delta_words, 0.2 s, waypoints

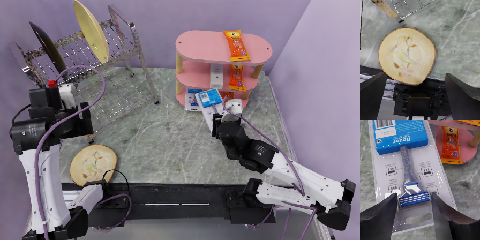R 172 681 413, -6 30 95, 100 -5 8, 45. L -329 625 342, -12 78 62, 98 0 18, 77. Camera 941, 2 85 52, 100 -2 0

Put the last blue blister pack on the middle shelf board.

R right 3 up 18 away 5 tipaway 3 cw 2 tipleft 3 close 19 L right 0 tipaway 0 open 1
